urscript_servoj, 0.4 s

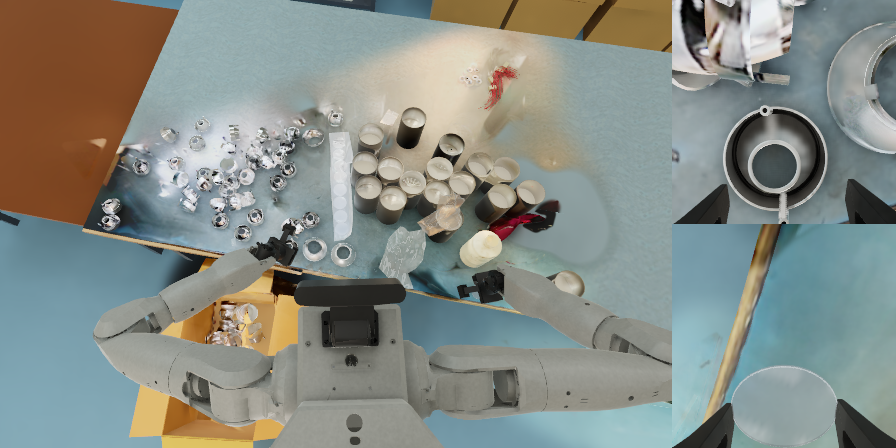R joints -17 -92 70 113 7 -17 40, 252 -491 46, -2 -2 -100, 99 15 -3, 53. L joints 30 64 -72 -115 78 39 -28, 428 207 59, 34 -22 -91, -52 -86 2, 60. Camera 57 16 1399, 33 0 -94, -3 -100 -2
servoj([-0.2894, -1.6121, 1.2209, 1.9795, 0.1307, -0.2957, 0.6999]) # right
rq_move(104) # right
servoj([0.5229, 1.1234, -1.2538, -2.0043, 1.3682, 0.6734, -0.4805]) # left
rq_move(84) # left

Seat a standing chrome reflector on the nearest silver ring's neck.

servoj([-0.2962, -1.5944, 1.2111, 2.0017, 0.1575, -0.3151, 0.7308]) # right
rq_move(114) # right
servoj([0.5275, 1.1018, -1.2541, -1.9721, 1.3466, 0.6727, -0.4674]) # left
rq_move(21) # left
